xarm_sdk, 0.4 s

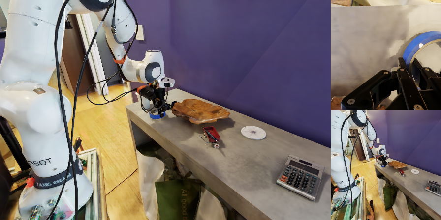R 435 358 34, 1 1 -100, -24 97 1, 11. Camera 192 -509 522, 26 85 -46, 94 -34 -9
arm.set_servo_cartesian([434.9, 358.2, 34.2, 179.6, 0.7, -166.2])
arm.set_gripper_position(114)

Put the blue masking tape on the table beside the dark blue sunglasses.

arm.set_servo_cartesian([437.2, 359.5, 22.1, 179.8, 0.8, -166.7])
arm.set_gripper_position(3)
